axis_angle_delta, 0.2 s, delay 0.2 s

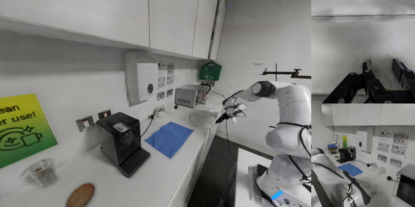R 396 -563 -94, 58 1 -81, -2 100 -1, 40. Camera 292 705 544, 61 -71 -36, -76 -65 0

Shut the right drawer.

position: 1.5 0.4 0.8; rotation: 0.83 -0.35 -0.43 0.3; gripper: 4.0
